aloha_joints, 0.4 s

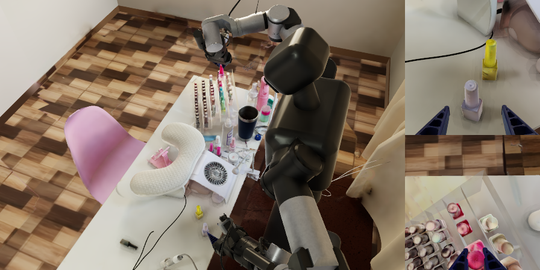R joints -98 -72 91 -81 -81 91 30, 437 -433 245, 1 -53 -85, -100 -4 1, 15. L joints 57 73 -20 -128 61 -31 119, 177 277 102, 81 -37 -46, -41 -91 0, 50. Camera 12 745 1217, 26 -59 -76, -91 -41 0
[1.000, 1.275, -0.350, -2.231, 1.058, -0.532, 2.069, 0.48, -1.717, -1.248, 1.583, -1.408, -1.421, 1.595, 0.526, 0.15]

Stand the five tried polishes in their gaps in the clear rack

[0.885, 1.210, -0.402, -2.168, 1.052, -0.476, 2.068, 0.49, -1.674, -1.231, 1.601, -1.410, -1.400, 1.543, 0.555, 0.09]
